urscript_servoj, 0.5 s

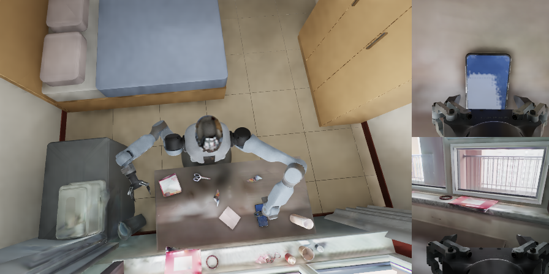R joints -93 71 102 117 27 -29 -74, 303 -458 271, 90 34 -26, 36 -93 2, 103. L joints 124 44 -52 -90 37 -23 20, 522 371 11, 26 2 -96, -6 100 0, 96. Camera 259 -37 1634, -24 2 -97, 10 100 0
servoj([-1.6175, 1.2446, 1.7744, 2.0460, 0.4678, -0.5130, -1.2898]) # right
rq_move(0) # right
servoj([2.1715, 0.7641, -0.9107, -1.5723, 0.6502, -0.4053, 0.3429]) # left
rq_move(18) # left

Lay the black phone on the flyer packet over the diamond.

servoj([2.1773, 0.7663, -0.9120, -1.5695, 0.6520, -0.4024, 0.3413]) # left
rq_move(107) # left
